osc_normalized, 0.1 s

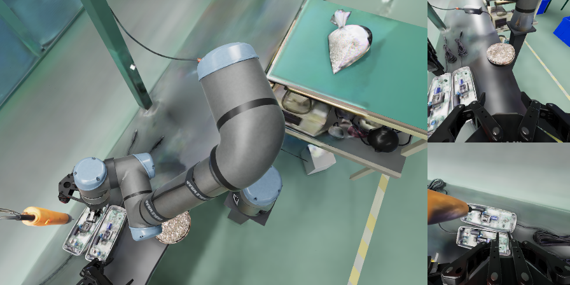R 432 -18 79, 13 26 -96, 31 -93 -21, 22. L 264 106 84, -15 -55 -82, -96 27 0, 87. Camera 49 -90 1073, 15 -29 -95, -89 -46 0

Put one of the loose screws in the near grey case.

[-0.166, -0.075, -0.003, -0.068, 0.023, 0.058, 0.49, 0.000, 0.000, 0.000, 0.000, 0.000, 0.000, -0.99]
